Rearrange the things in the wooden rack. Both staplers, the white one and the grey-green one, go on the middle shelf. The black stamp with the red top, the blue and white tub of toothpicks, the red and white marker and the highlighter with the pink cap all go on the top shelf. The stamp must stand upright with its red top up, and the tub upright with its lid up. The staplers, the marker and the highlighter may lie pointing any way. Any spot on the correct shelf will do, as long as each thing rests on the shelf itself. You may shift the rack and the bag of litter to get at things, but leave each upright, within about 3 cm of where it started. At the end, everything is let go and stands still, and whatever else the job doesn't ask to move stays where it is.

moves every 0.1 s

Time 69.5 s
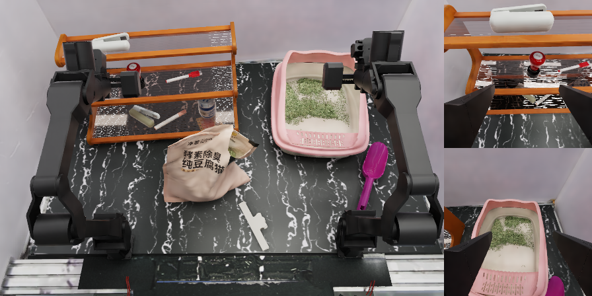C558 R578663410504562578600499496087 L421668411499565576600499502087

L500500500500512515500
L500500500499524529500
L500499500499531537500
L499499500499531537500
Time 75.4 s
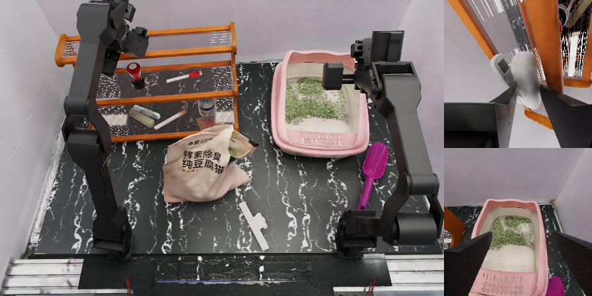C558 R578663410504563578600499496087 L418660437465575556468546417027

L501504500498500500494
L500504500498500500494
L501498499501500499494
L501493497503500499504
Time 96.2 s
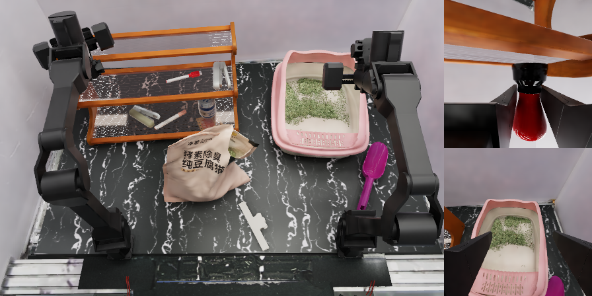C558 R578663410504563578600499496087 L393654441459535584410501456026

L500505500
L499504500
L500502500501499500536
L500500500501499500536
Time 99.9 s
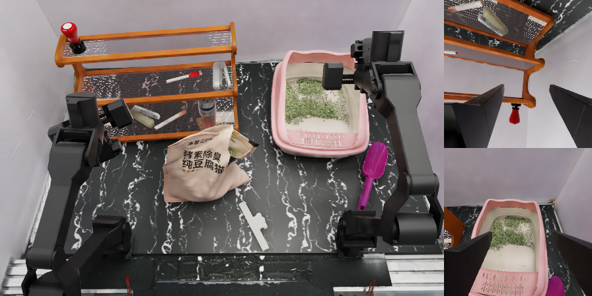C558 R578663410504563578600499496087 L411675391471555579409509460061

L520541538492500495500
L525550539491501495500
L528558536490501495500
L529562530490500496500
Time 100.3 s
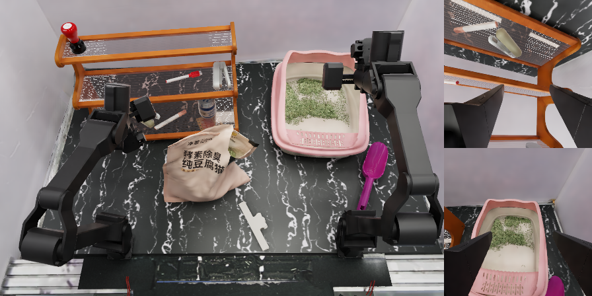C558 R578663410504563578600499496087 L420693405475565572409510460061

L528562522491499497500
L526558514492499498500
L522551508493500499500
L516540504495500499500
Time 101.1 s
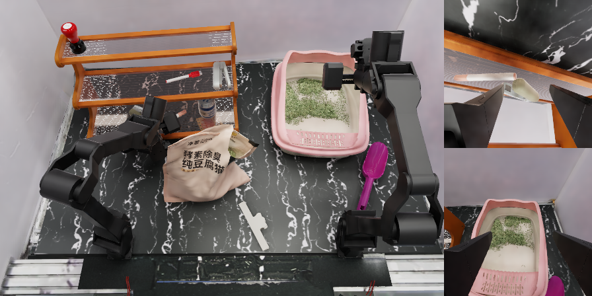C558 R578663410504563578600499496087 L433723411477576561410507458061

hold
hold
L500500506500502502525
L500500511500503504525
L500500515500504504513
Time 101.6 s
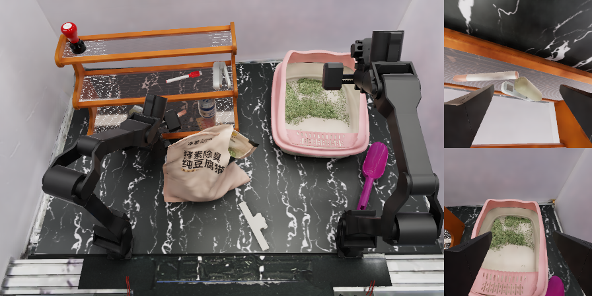C558 R578663410504563578600499496087 L433723414477575562408505460088

L500501514500504504500
L500501514499502503500
L500502514499501503500
L500503514499500502500
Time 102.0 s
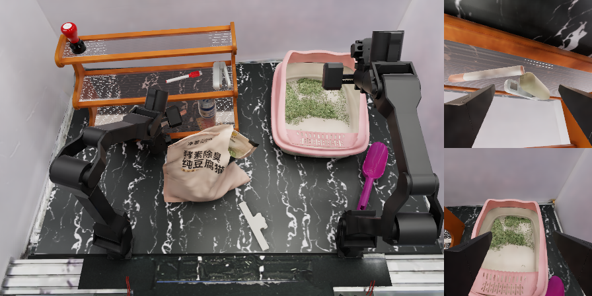C558 R578663410504563578600499496087 L433724419476575562407501463086

L499506513498498500500
L497505513498494497500
L495504512499491496500
L492503510501489494500
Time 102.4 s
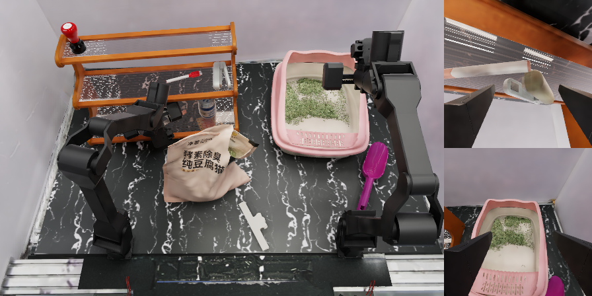C558 R578663410504563578600499496087 L431726424473577558411503455086

L490502509502488494500
L488502505502489494500
L489502501501490495500
L492503499500493496500
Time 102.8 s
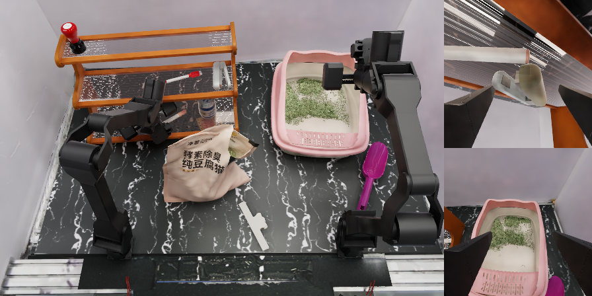C558 R578663410504563578600499496087 L427727426471578556418509444086

L497502500501495497500
L499501501501497498494
L500501501500499499494
L500501501500500500488
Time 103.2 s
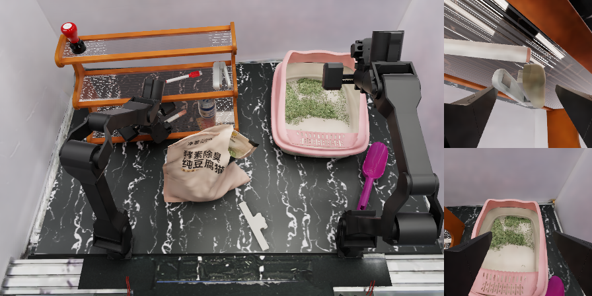C558 R578663410504563578600499496087 L426727426470578555421512440075

L500501500500500500488
L500502499499500500488
L500502499500500500488
L500501500500500500488
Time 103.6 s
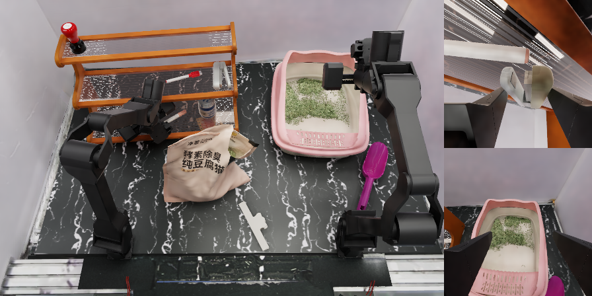C558 R578663410504563578600499496087 L426728426470578555421512439050

L500501500500500500488
L500500500500500500488
L500501500500500500488
L500500500500500500488
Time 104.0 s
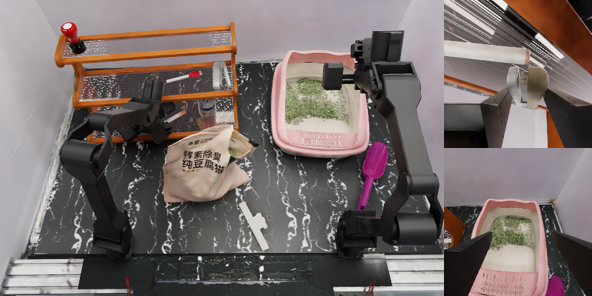C558 R578663410504563578600499496087 L426728426470578555421512440037

L500500500500500500494
L500500500500500500488
L500500500500500500494
L500501500500500500494
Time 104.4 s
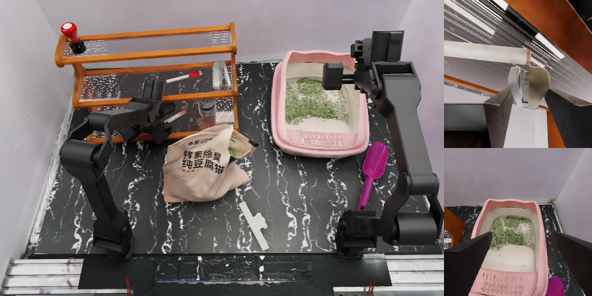C558 R578663410504563578600499496087 L426728426470578555421512440035

L499497500499502502494
L499494499499504504504
L497494497498508507500
L495494497498512509500
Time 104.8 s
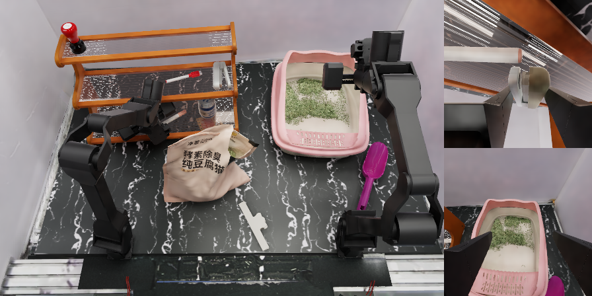C558 R578663410504563578600499496087 L426727425470578555416505446035

L494495494499513510500
L494495491500512509500
L496495489501509506500
L499496488502506504500
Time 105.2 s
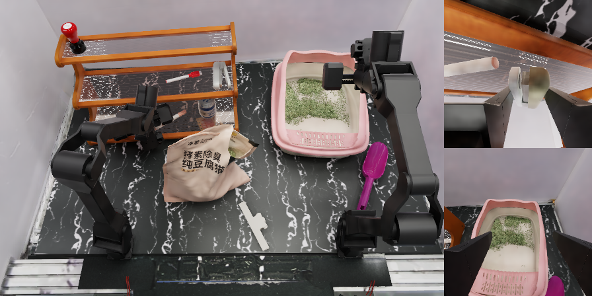C558 R578663410504563578600499496087 L424725421470575559409496459035

L501495488502503501500
L502495488
L502495487501500498500
L502495487501499497500
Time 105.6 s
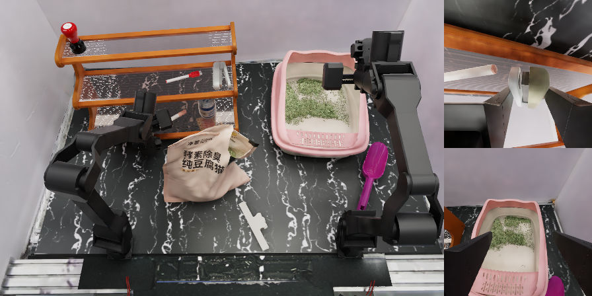C558 R578663410504563578600499496087 L424724417471574561408496461035

L502495487501498497500
L502496487501497497500
L502496486500497497500
L502496486500497497500
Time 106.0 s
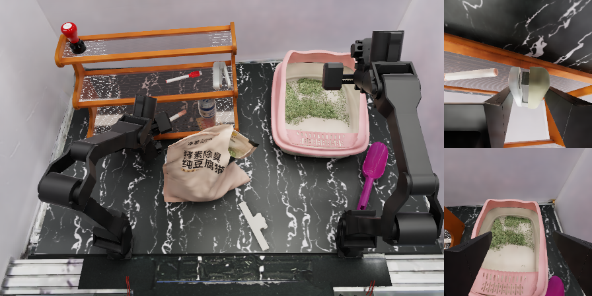C558 R578663410504563578600499496087 L425722410473575560410501457036

L502496487500498497500
L502496488501498497500
L501497493
L501498493500499498500
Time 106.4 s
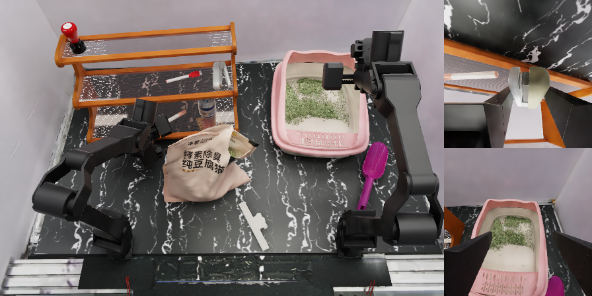C558 R578663410504563578600499496087 L426721406474576559411504455036

L501497492
L501497492500499499500
L501497492500499498500
L501496493
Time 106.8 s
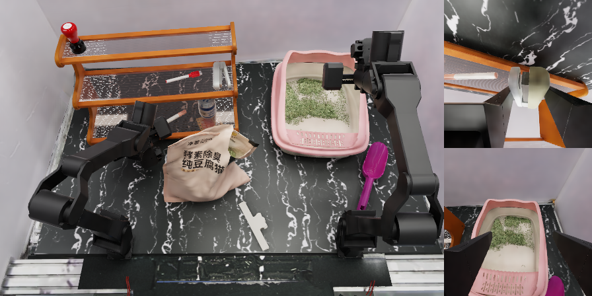C558 R578663410504563578600499496087 L426720403474577559411505454036

L501497493501499499500
L501498495
L501498495500499499500
L501497495
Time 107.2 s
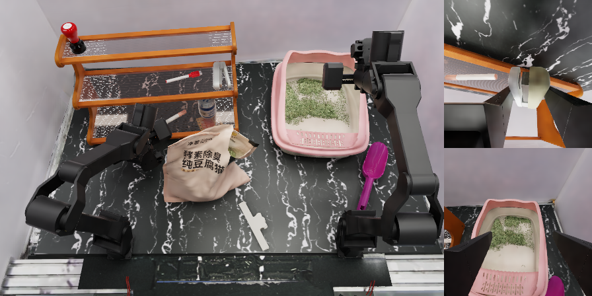C558 R578663410504563578600499496087 L427720400474577558412506453036

L500498496500499498500
L500498496
L500498496
L501498496
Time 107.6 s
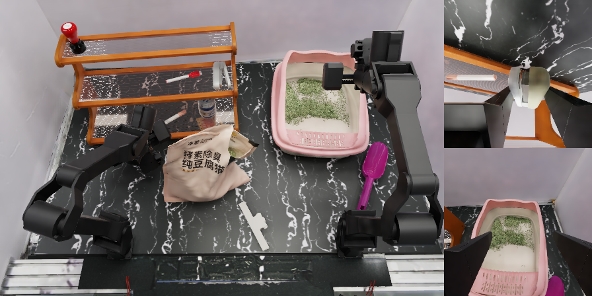C558 R578663410504563578600499496087 L427719398475578558412507453036

L501497497
L501498496501500499500
L500498496
L500498496500499499500
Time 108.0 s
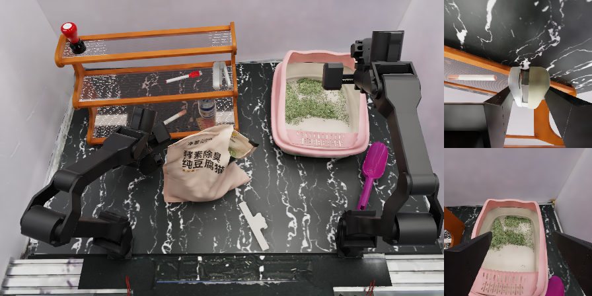C558 R578663410504563578600499496087 L427719396476578558412508452036

L501497497
L501497497
L501498498
hold
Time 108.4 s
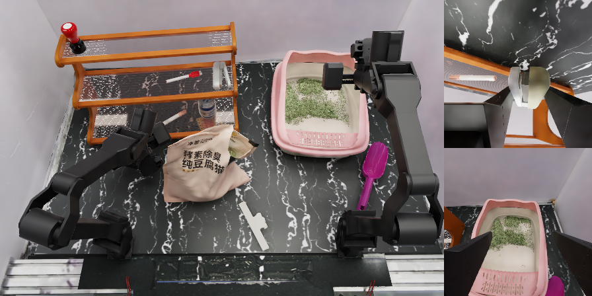C558 R578663410504563578600499496087 L427718395476578557413508452036

hold
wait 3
L499493502
L496479504500499499500
L493461506
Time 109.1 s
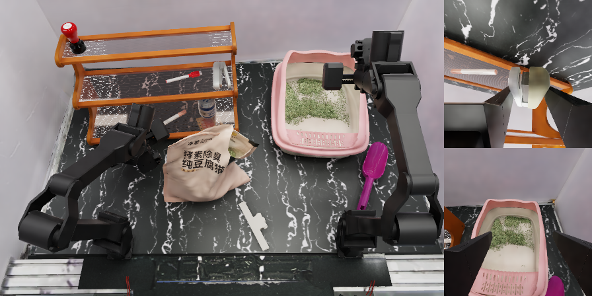C558 R578663410504563578600499496087 L426713396476578558413510451036

L490449504499499500500
L488445500
L488452496499499500500
L491469495
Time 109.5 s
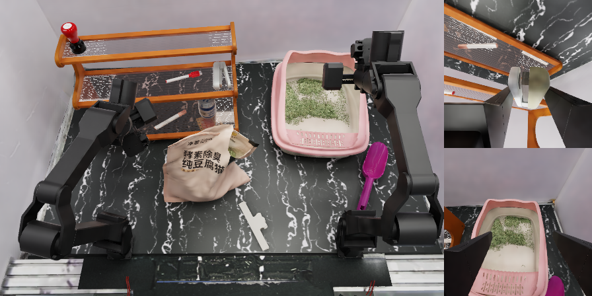C558 R578663410504563578600499496087 L422693396475579556414509449036

L496487497
L500498499
hold
hold
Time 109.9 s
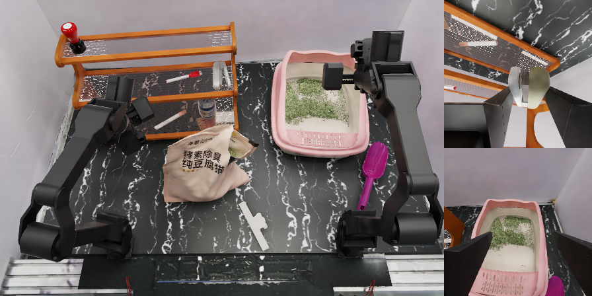C558 R578663410504563578600499496087 L421691396475579556414509450036

hold
L498498506499499501500
L493495521498497503500
L486493540498495504500
L479495552497493505500
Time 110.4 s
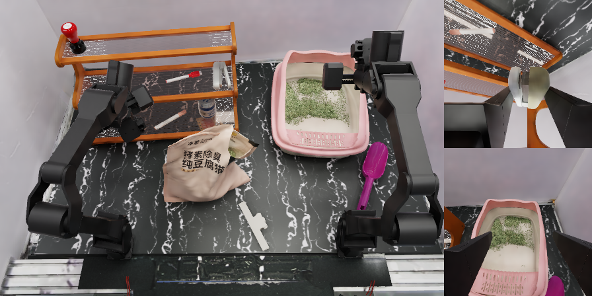C558 R578663410504563578600499496087 L418690406469579552416504445036

L475499555497493505500
L476503549497494505500
L483505532498496503500
L493503514
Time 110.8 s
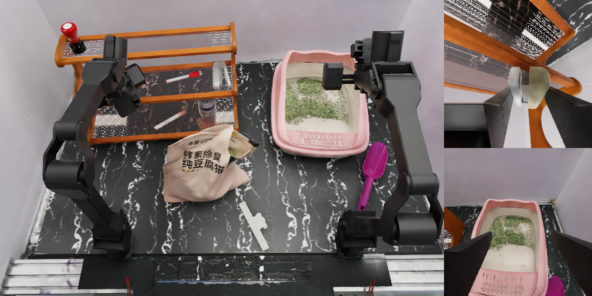C558 R578663410504563578600499496087 L409691422461580547421498439036

L499500503
hold
hold
hold
L497499504
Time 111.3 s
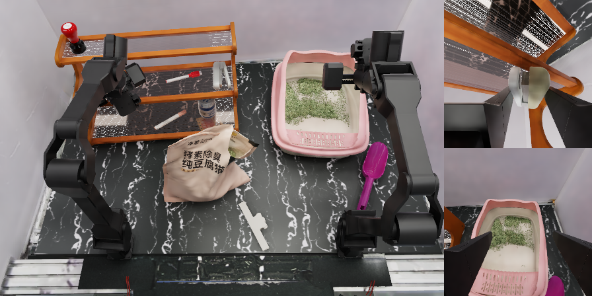C558 R578663410504563578600499496087 L409691423461579547421498439036

L495499509501499500500
L493499511501498500500
L493500511501498500500
L493500511503497499500
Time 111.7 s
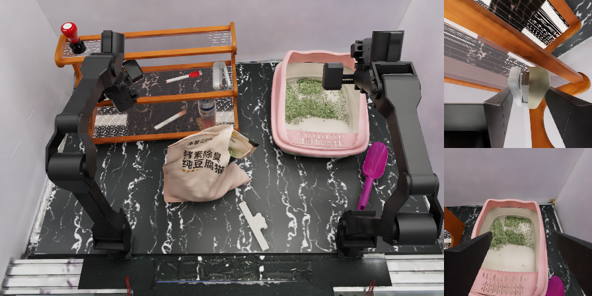C558 R578663410504563578600499496087 L406691427460579547422498437036

L492501511503495499500
L493501511504494497500
L493502510505493495500
L492504509506493493500
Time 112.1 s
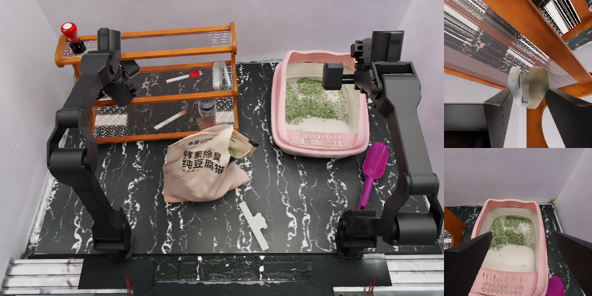C558 R578663410504563578600499496087 L403692431460578548428506431036

L493505509506493492500
L496505505504495495500
L499504502
L501504500
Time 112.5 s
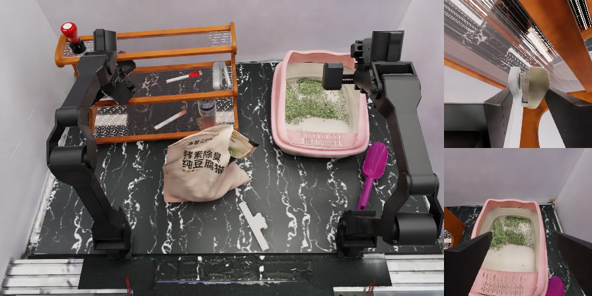C558 R578663410504563578600499496087 L402694433461578549433513427036

L500504500
L500505500
L500502500500500500528
L500501500500500500528
